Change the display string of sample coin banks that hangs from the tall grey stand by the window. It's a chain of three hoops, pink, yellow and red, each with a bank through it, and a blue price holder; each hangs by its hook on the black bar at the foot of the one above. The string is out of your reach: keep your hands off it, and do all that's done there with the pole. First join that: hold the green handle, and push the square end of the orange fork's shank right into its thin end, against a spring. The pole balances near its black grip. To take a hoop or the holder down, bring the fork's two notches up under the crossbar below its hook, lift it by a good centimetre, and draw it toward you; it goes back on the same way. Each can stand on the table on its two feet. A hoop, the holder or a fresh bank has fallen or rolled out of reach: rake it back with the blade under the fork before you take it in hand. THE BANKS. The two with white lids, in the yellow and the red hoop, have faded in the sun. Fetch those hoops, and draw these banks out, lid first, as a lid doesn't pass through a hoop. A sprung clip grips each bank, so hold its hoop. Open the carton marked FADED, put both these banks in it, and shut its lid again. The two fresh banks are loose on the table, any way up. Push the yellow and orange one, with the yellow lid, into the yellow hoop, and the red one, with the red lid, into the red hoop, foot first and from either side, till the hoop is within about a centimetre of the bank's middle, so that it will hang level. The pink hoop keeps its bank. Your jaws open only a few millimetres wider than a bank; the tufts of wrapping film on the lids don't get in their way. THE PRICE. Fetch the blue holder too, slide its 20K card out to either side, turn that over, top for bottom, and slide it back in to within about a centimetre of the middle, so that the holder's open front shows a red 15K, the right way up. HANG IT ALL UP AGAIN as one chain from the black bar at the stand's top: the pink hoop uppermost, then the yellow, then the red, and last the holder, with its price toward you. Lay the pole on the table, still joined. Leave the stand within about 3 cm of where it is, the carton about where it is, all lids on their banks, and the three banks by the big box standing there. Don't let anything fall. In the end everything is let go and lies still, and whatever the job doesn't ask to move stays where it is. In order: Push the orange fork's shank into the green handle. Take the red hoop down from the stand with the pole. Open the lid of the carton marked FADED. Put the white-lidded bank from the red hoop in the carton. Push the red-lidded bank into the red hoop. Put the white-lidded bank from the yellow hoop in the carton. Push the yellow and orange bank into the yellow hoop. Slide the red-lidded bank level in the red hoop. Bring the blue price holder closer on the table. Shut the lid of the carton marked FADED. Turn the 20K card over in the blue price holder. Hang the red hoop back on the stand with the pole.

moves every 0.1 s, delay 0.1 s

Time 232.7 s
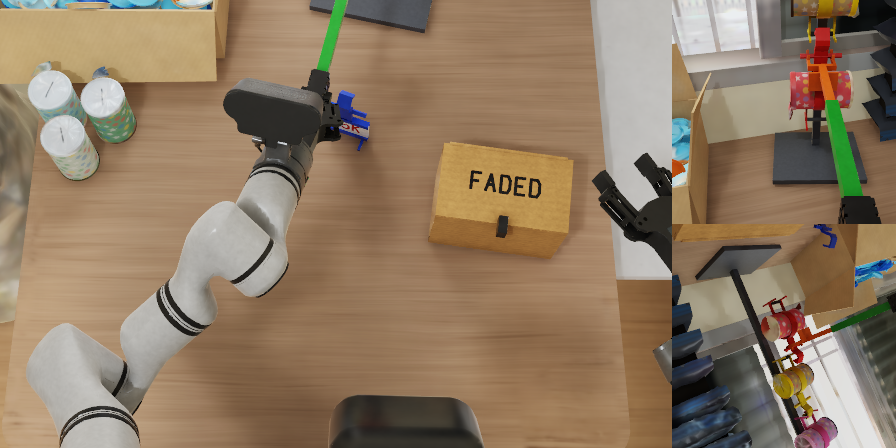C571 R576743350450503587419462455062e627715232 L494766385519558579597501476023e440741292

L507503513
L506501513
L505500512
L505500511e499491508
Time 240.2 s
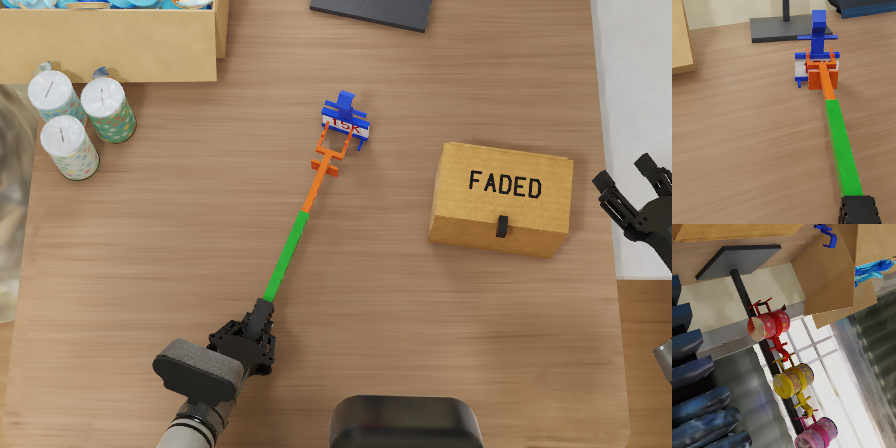C571 R576743350450503587419462455062e627715232 L473816326530558576593501463023e421745224

hold
L502501504
L503501508
L504500511
L504500512
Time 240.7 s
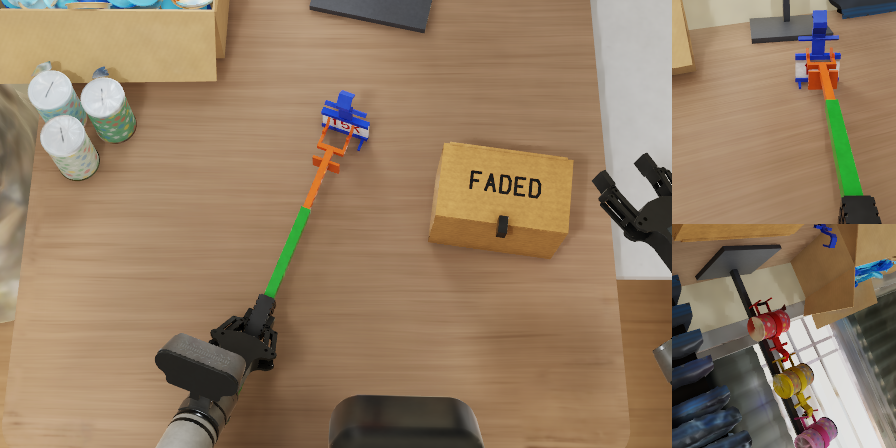C571 R576743350450503587419462455062e627715232 L474817328530558576593501463023e420746227

L504500512
L505500511
L504499509
L504498508
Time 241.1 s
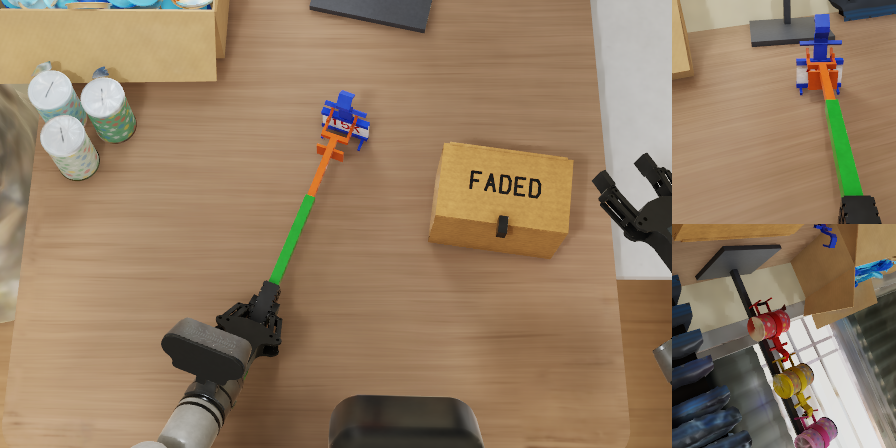C571 R576743350450503587419462455062e627715232 L476816333530558576593501463023e419747232

L502495505
L501492502
L500489501
L498489500
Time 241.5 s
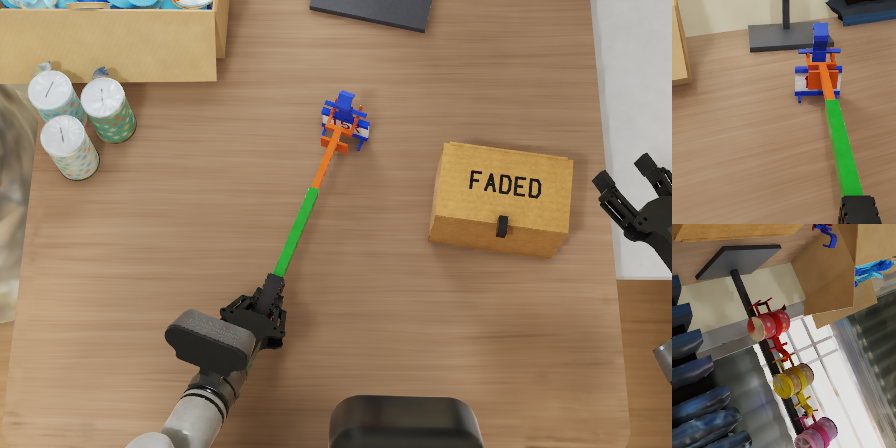C571 R576743350450503587419462455062e627715232 L477814334530558576593500464023e418747234

L499486500
L498485500
L501482506500500500490
L503481512499499501490
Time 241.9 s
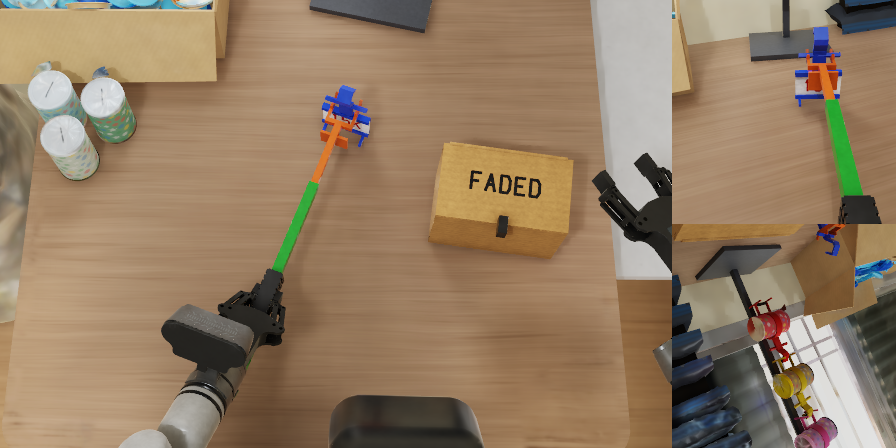C571 R576743350450503587419462455062e627715232 L477807335529558576593500464023e416746239

L508487522500498501490
L512495529501497500490
L514499533501497499490
L516498533501497499490
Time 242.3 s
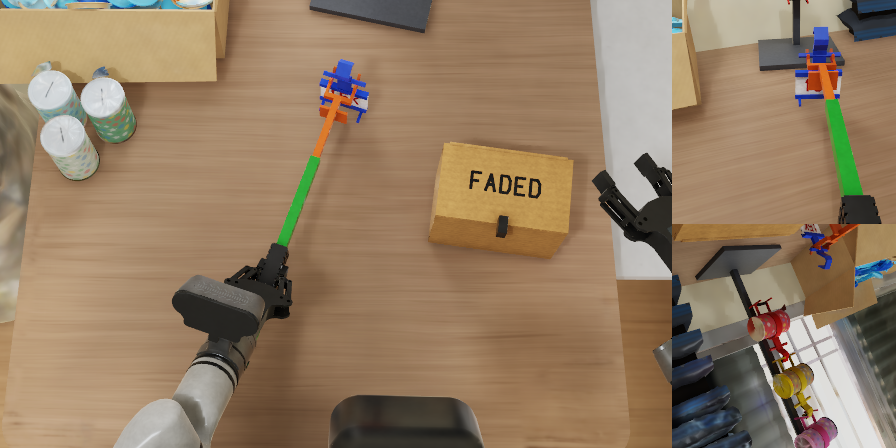C571 R576743350450503587419462455062e627715232 L480805345526558577595500468023e418748248

L515498533500497500490
L516498532500497500490
L516497533501497500490
L517498532501497499490
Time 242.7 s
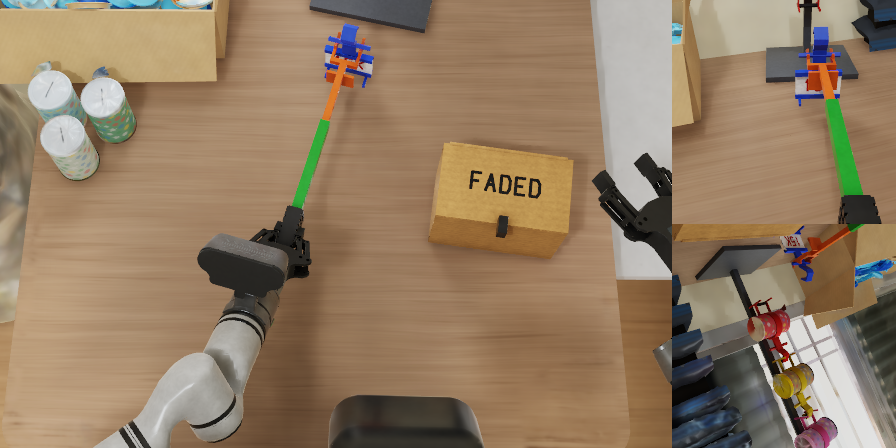C571 R576743350450503587419462455062e627715232 L485805358522559578596501473023e425752261

L516498532
L515498532500499500490
L509497520
L509497517
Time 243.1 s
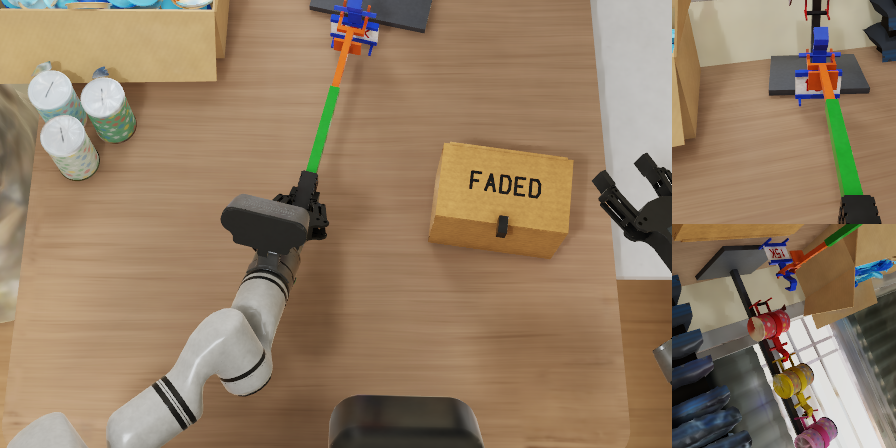C571 R576743350450503587419462455062e627715232 L490805369520558579597501475023e432752271

L506500519
L506497521501499500490
L506497512e502493515
L504498509e499492514
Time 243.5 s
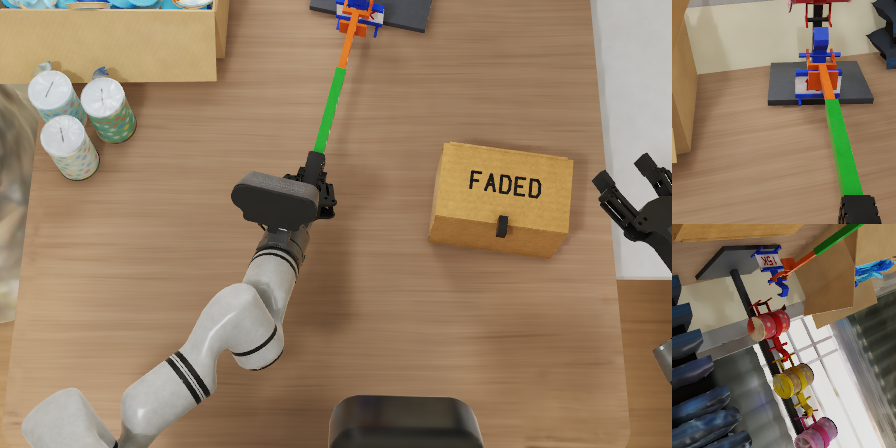C571 R576743350450503587419462455062e627715232 L493805375520559579597499476023e435751276

L500498512
L499498513
L502498510
L502498508
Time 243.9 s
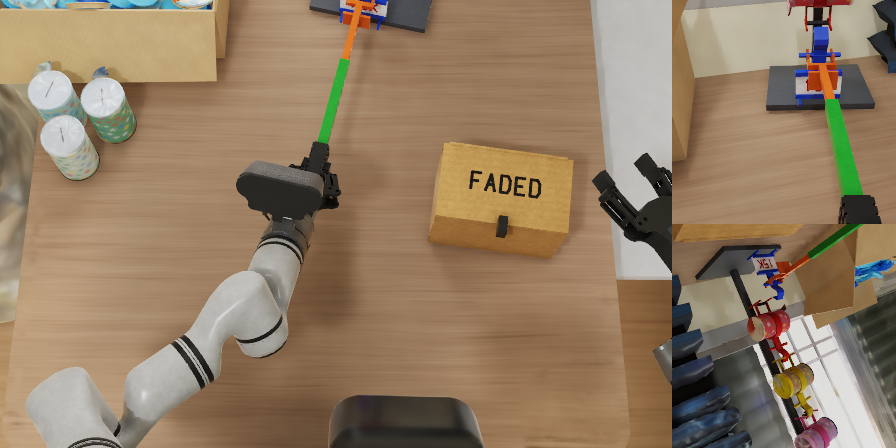C571 R576743350450503587419462455062e627715232 L493805379519558579597501476023e436749280

L502499508
L502499508
L502498508e499493510
L502498505e498494508
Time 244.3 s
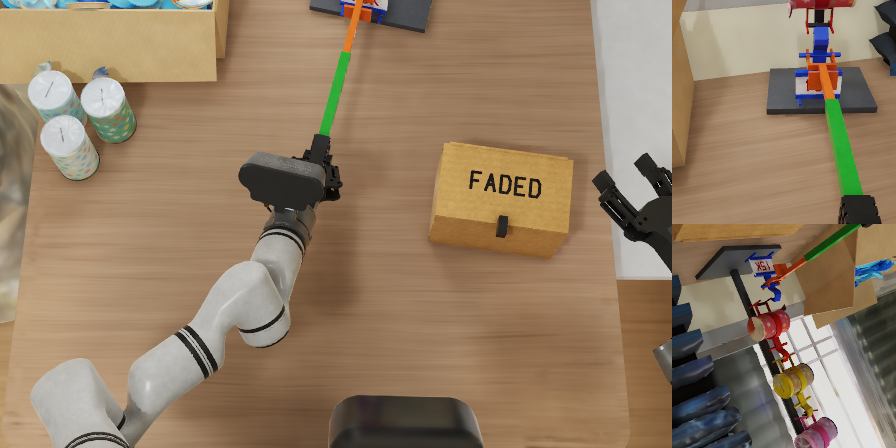C571 R576743350450503587419462455062e627715232 L494805381519559579597500476023e437748283

L499498504
L497499502
L498499502
L499498502
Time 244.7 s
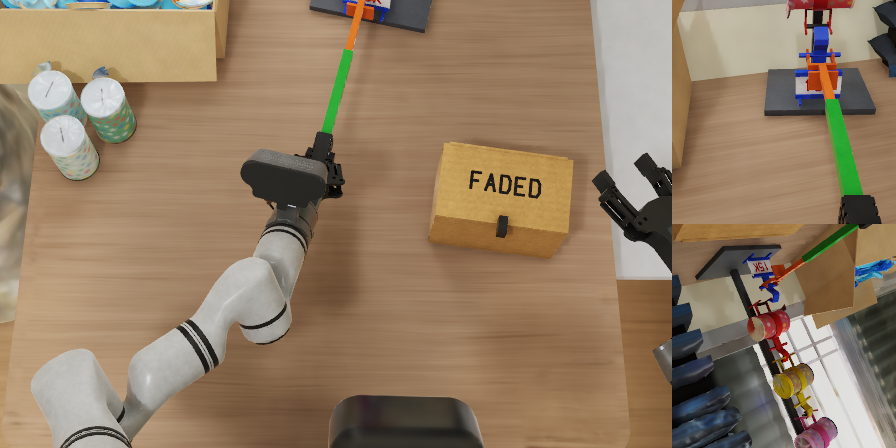C571 R576743350450503587419462455062e627715232 L494805382519558579597500476023e437747284

L499498501
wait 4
L501501504
L502501507
L504500512501500499490
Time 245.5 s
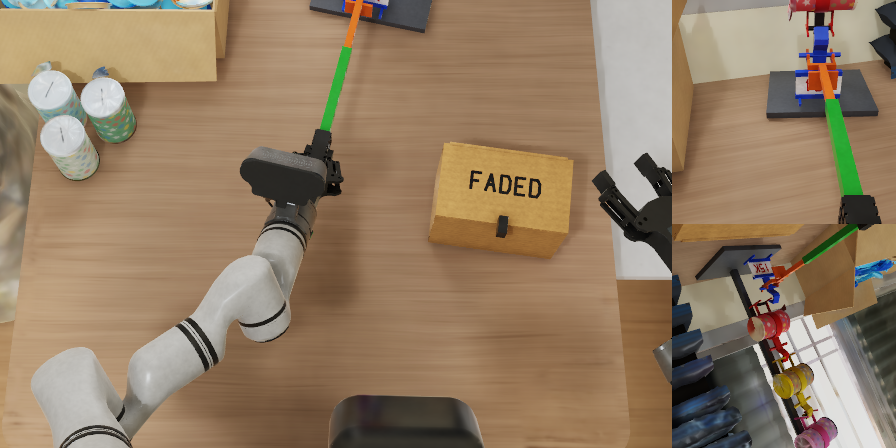C571 R576743350450503587419462455062e627715232 L493805383519558579597501476023e438746285

L507500514
L507500515
L508500514
L508499513
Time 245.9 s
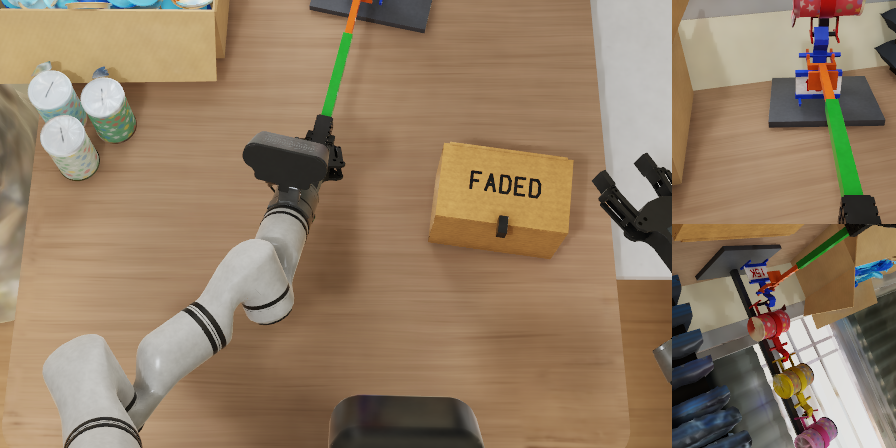C571 R576743350450503587419462455062e627715232 L495805389519557580597501476023e441745289

L507499512e506491512
L506500510e504492511
L504499508
L501502505
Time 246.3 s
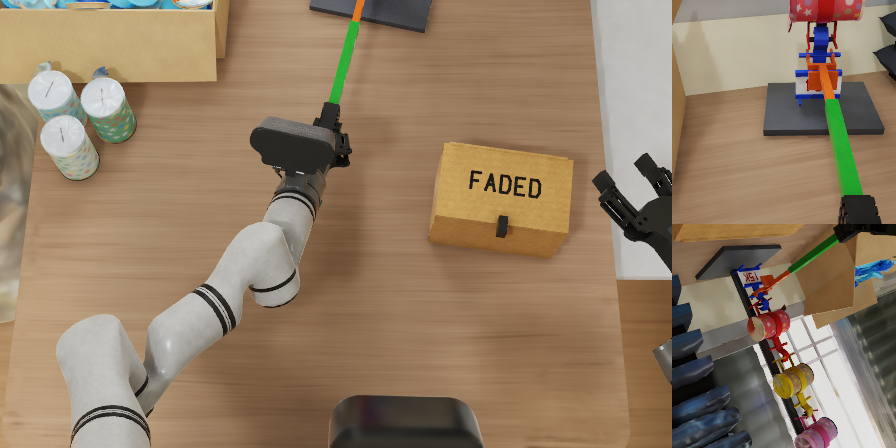C571 R576743350450503587419462455062e627715232 L496805393519557580597501476023e443743292

L501505502
L502508500
L503509499
L503506499
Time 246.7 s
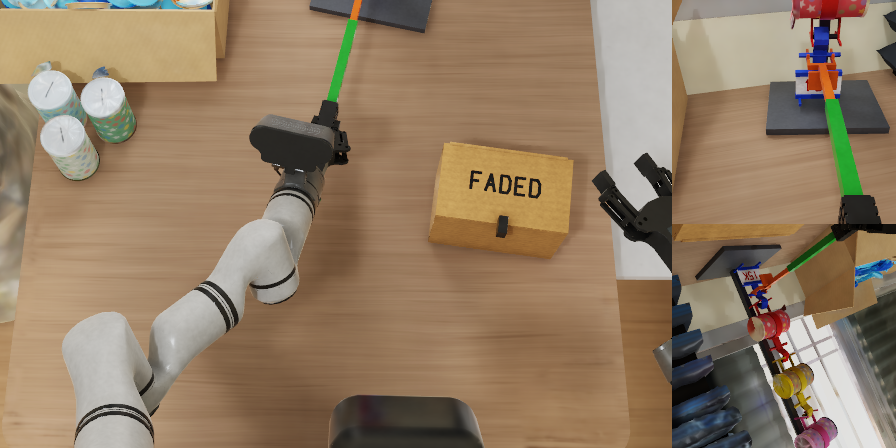C571 R576743350450503587419462455062e627715232 L496808394519557580597501476023e445742293

L502505499
L501506499e501498502
L502508499e502498503
L501507501
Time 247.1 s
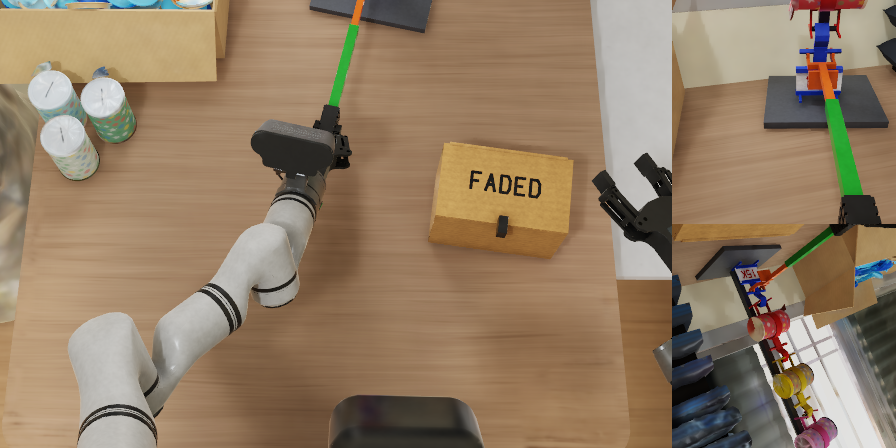C571 R576743350450503587419462455062e627715232 L497810394520557580597500476023e446743292

L500507500
L503506498
L502503499
L501502499
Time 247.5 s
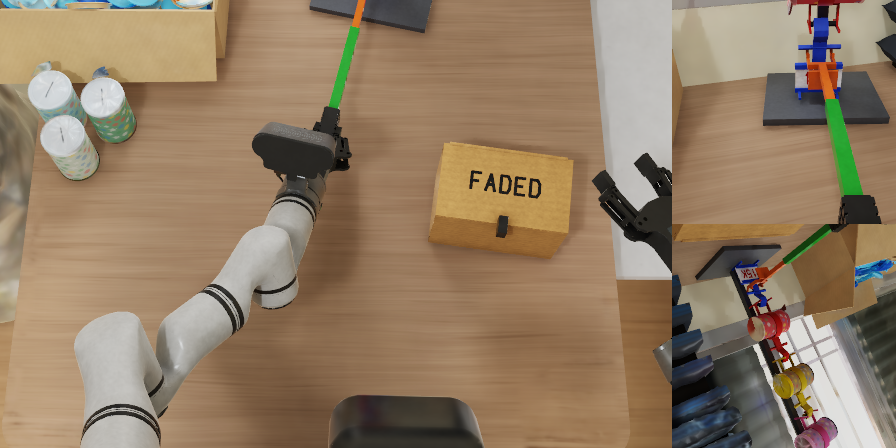C571 R576743350450503587419462455062e627715232 L496812394520557580597501476023e447743292

hold
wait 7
L498500496
L496500492
L494501488
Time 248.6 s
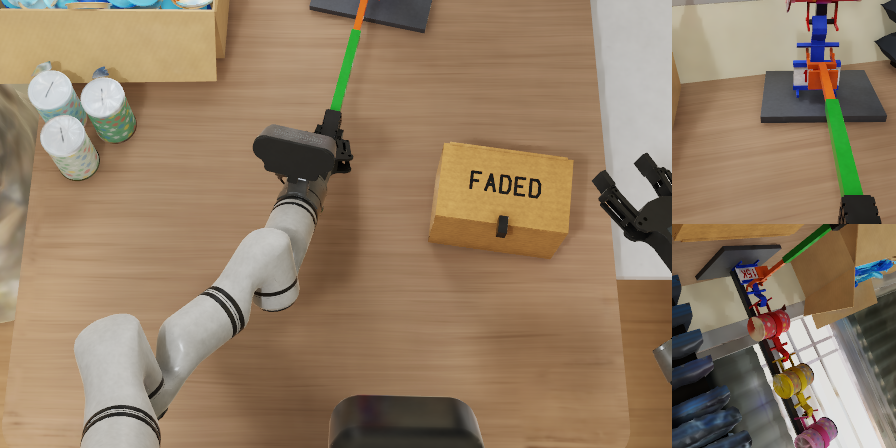C571 R576743350450503587419462455062e627715232 L497812392520557579597499476023e445744291

L492501486
L492501479
L490500474
L490502473e480505485
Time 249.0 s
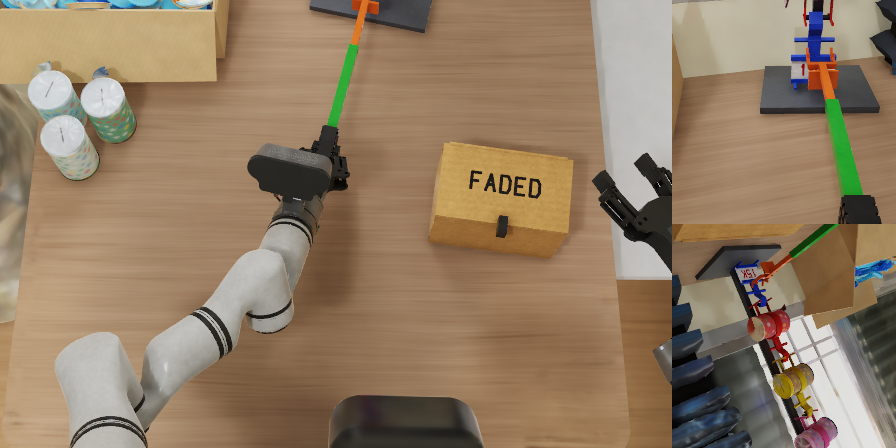C571 R576743350450503587419462455062e627715232 L495812384521557579597499475023e440746286

L491501475e483503486
L493501476501501501490
L494503475
L495512475501501500490
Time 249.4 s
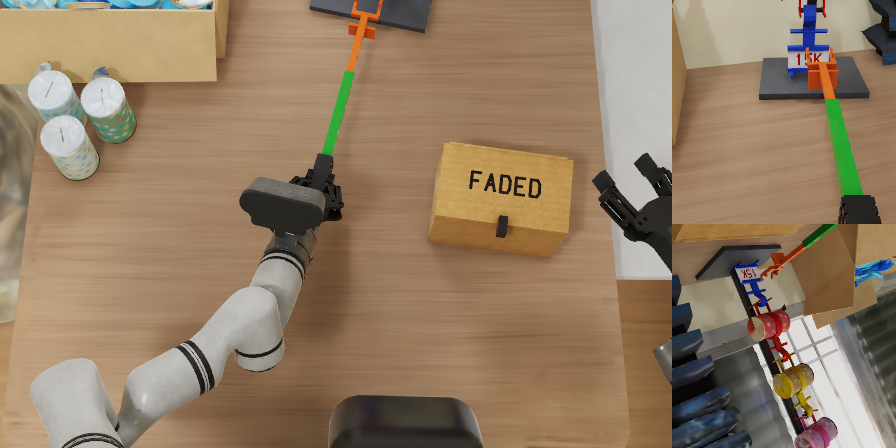C571 R576743350450503587419462455062e627715232 L493813373521557580597500475023e435749279

L498516478
L500517479501501500490
L502509488
L501510496
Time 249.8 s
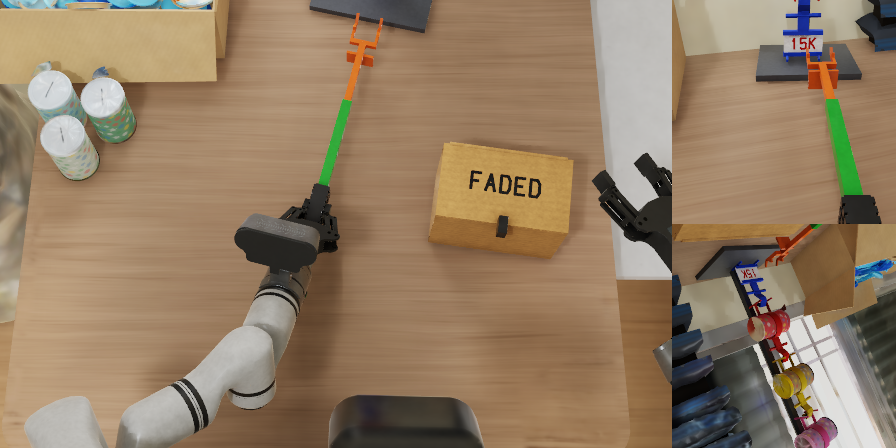C571 R576743350450503587419462455062e627715232 L493818366522556580596500474023e434752272

L501512499
L501513498e504501502
L501510499e502499504
L501507501
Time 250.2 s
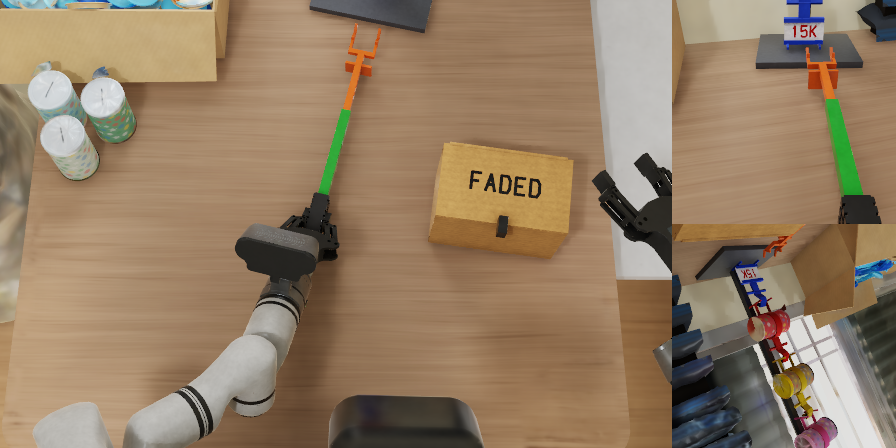C571 R576743350450503587419462455062e627715232 L493823366522556580597499474023e436753271

L500505501
L502505500
L501506500
L500506500
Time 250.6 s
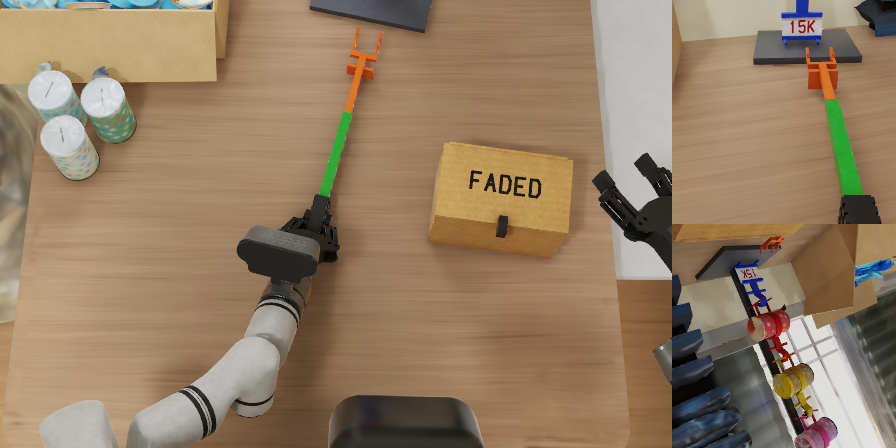C571 R576743350450503587419462455062e627715232 L493826366522555580596500474023e437754272

L501503499
Le498498504
Le498498504
hold
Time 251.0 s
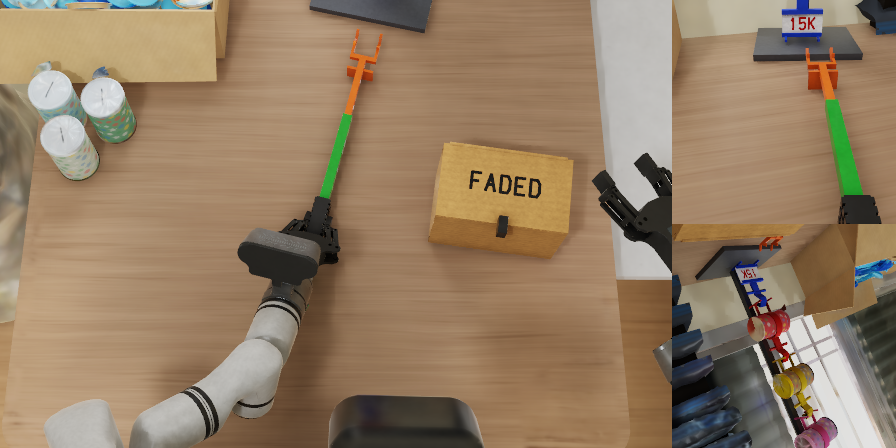C571 R576743350450503587419462455062e627715232 L493826366522555580596499473023e437754272

hold
hold
L499500500500500500520
L499500500500500500520
L500500500500500500517
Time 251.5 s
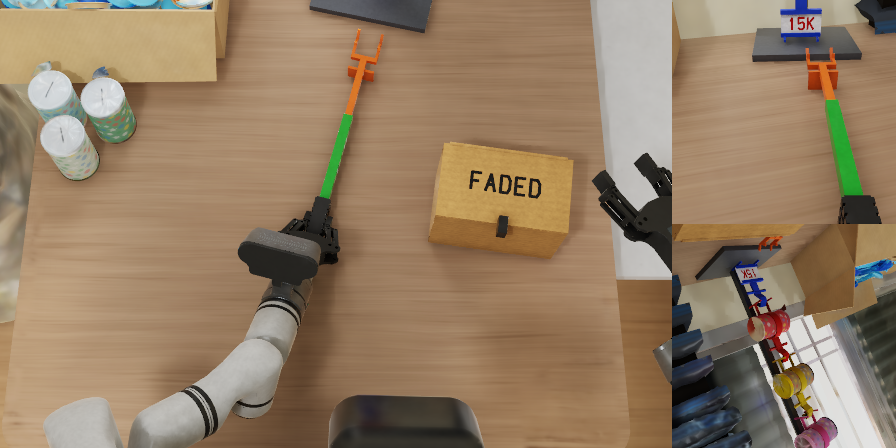C571 R576743350450503587419462455062e627715232 L493826366522555580596500473040e437753273

hold
hold
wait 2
L499497494
L497493489
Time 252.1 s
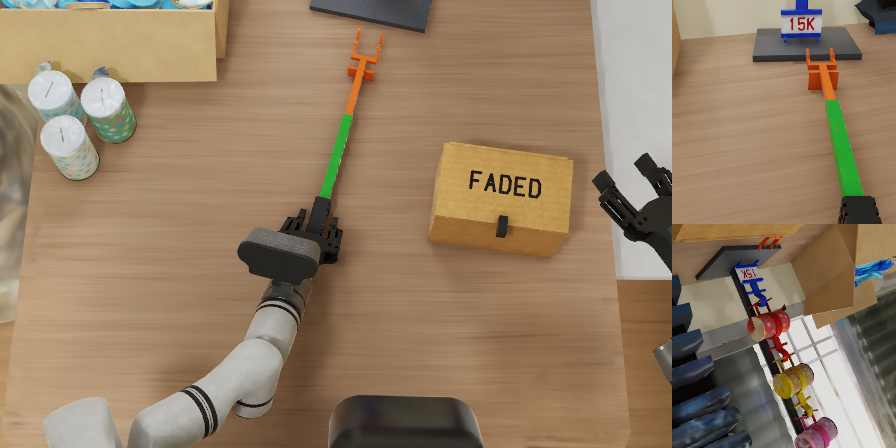C571 R576743350450503587419462455062e627715232 L493825365523555580596500473041e436753272

L493489482
L489486477
L486480477
L483474480
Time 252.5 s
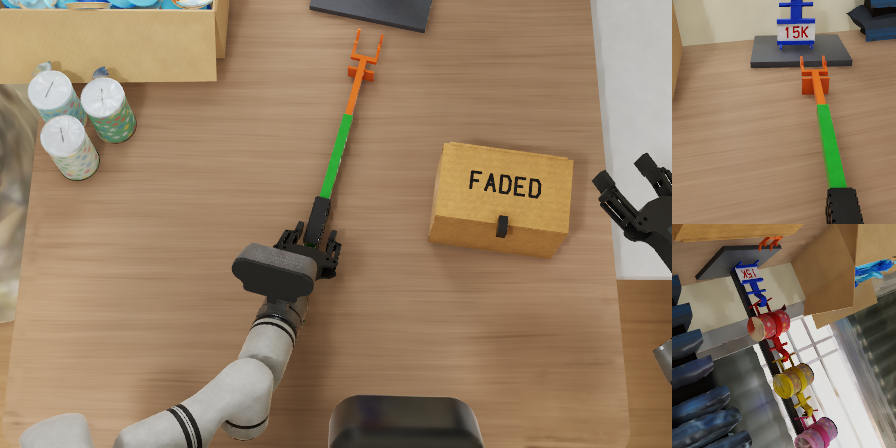C571 R576743350450503587419462455062e627715232 L492819357523555580596499473041e429752268

L478465489499499500521
L476461495499500501521
L478466501500499501513
L483475501
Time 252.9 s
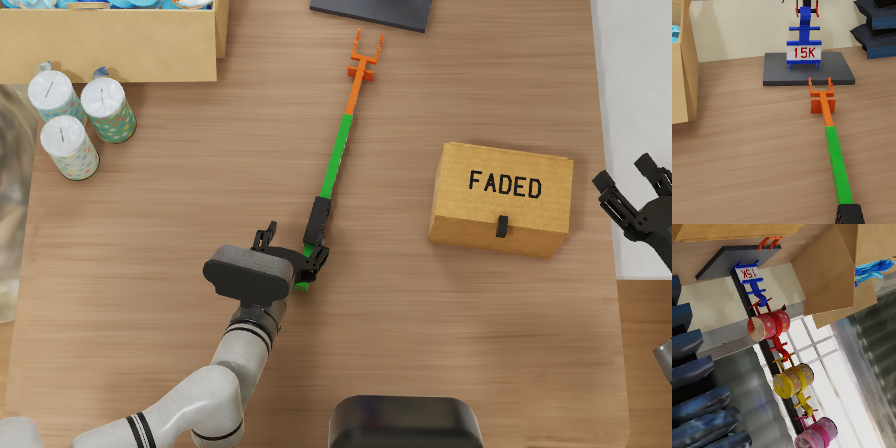C571 R576743350450503587419462455062e627715232 L484804354523555580596499473061e419746267

L491488500
L496496501
hold
hold
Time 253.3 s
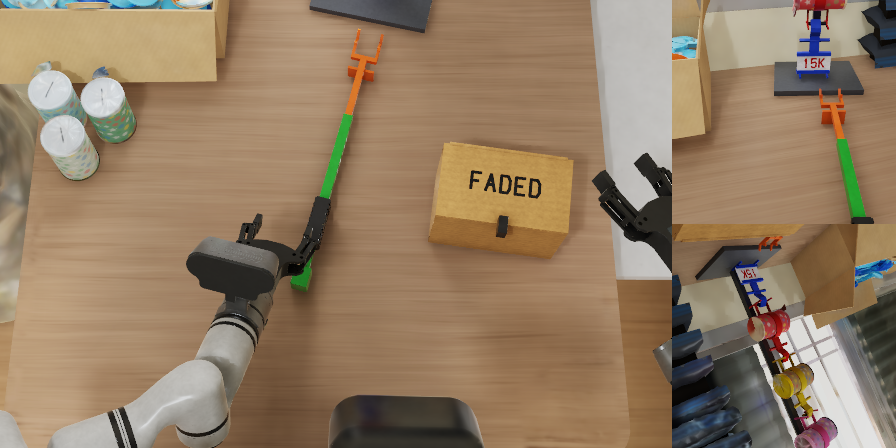C571 R576743350450503587419462455062e627715232 L482801354522555580596499474061e416744268

hold
hold
hold
hold
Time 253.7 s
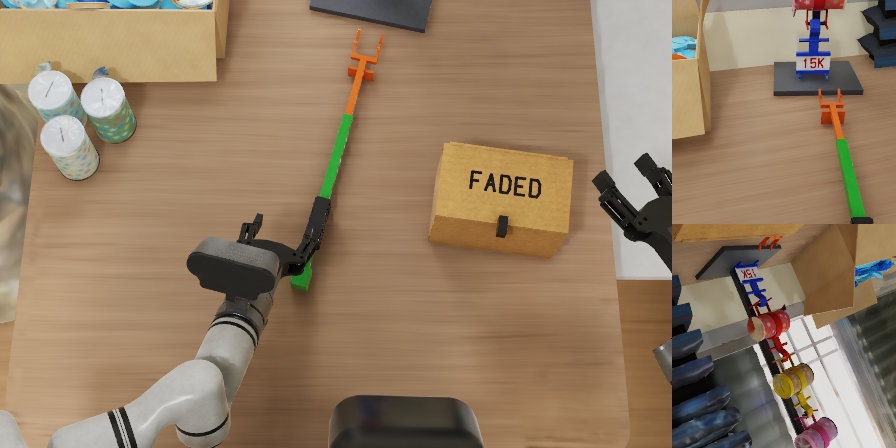C571 R576743350450503587419462455062e627715232 L482801354523556580596499474061e416744268

hold
hold
hold
hold
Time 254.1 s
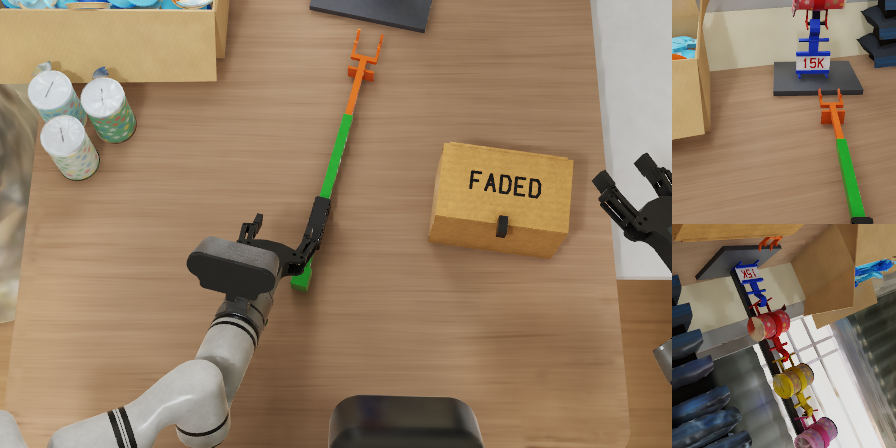C571 R576743350450503587419462455062e627715232 L482801354523556580596499474061e416744268

hold
hold
hold
hold
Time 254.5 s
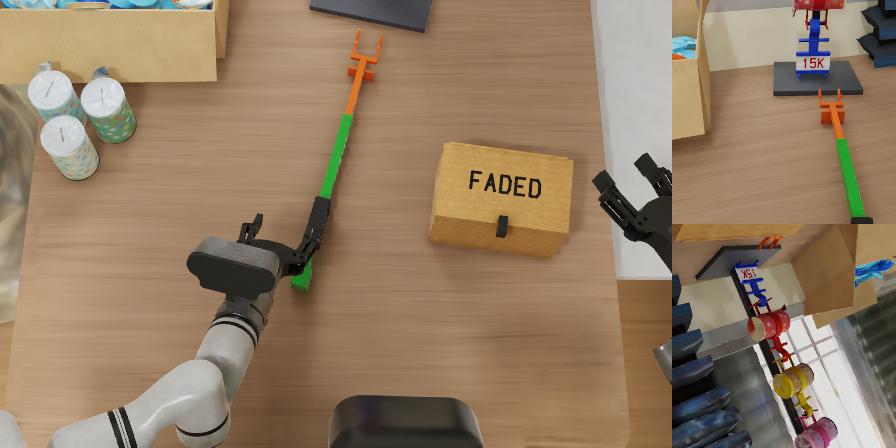C571 R576743350450503587419462455062e627715232 L482801354523556580596499474061e416744268

done
